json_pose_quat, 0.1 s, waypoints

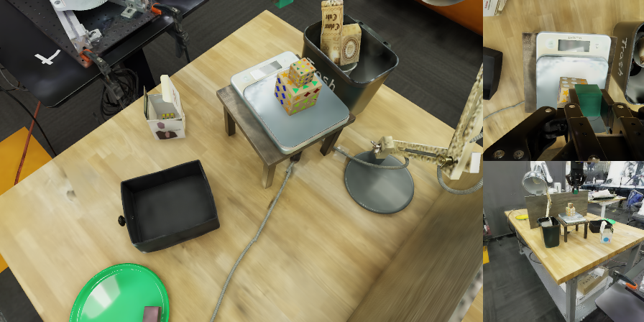R 621 33 349, 5 1 -100, 26 96 3, 25. Camera 852 -312 618, -30 34 -89, 75 66 0
{"arm": {"position": [0.621, 0.033, 0.349], "rotation": [0.025, 0.133, 0.991, 0.011], "gripper": 0.025}}

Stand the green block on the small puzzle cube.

{"arm": {"position": [0.681, 0.019, 0.304], "rotation": [0.006, 0.147, 0.989, -0.003], "gripper": 0.000}}
